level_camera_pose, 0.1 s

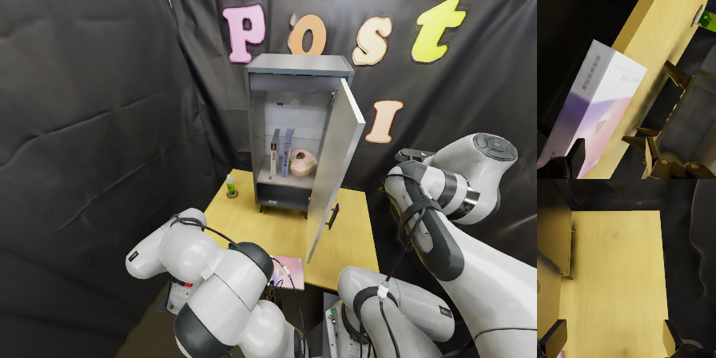R 459 489 438, 12 88 46, 96 1 -27, 89. L 27 980 264, 10 35 93, -43 -83 36, 60. Camera 1061, 0 69 73, 100 0 0
R615622359512588546596501473089 L507745316510535593457417536060

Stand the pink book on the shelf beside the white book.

L507750312519521596475407526060
